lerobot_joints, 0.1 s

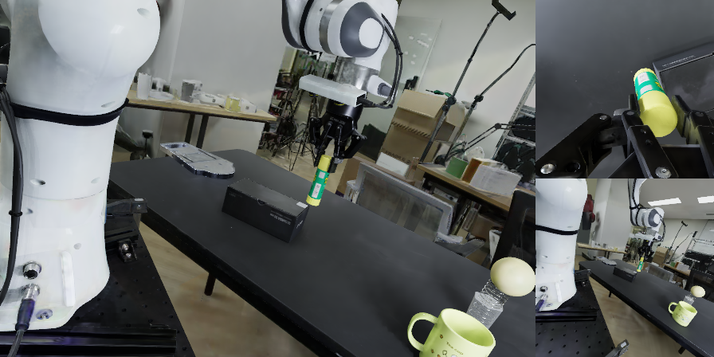R joints 7 6 3 -131 -2 137 -1, 518 82 226, 0 -2 -100, -21 98 -2, 32. Camera -47 -442 430, 59 73 -34, 81 -52 27
{"j1.pos": 6.9, "j2.pos": 5.9, "j3.pos": 2.6, "j4.pos": -130.8, "j5.pos": -2.1, "j6.pos": 136.8, "j7.pos": -1.0, "grip.pos": 38}

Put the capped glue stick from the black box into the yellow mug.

{"j1.pos": 4.4, "j2.pos": 4.0, "j3.pos": 0.8, "j4.pos": -132.3, "j5.pos": -0.1, "j6.pos": 137.0, "j7.pos": -7.2, "grip.pos": 0}
